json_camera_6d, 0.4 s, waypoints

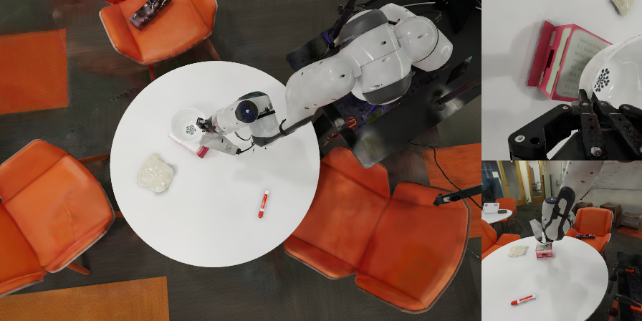R -140 -122 1201, -46 7 88, -86 -28 -43, 4. Camera 1297, 0 -18 -98
{"arm": {"position": [-0.140, -0.122, 1.201], "rotation": [-0.213, 0.959, -0.189, -0.860, -0.276, -0.430], "gripper": 0.004}}

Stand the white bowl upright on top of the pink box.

{"arm": {"position": [-0.148, -0.120, 1.216], "rotation": [-0.203, 0.963, -0.175, -0.866, -0.260, -0.427], "gripper": 0.000}}
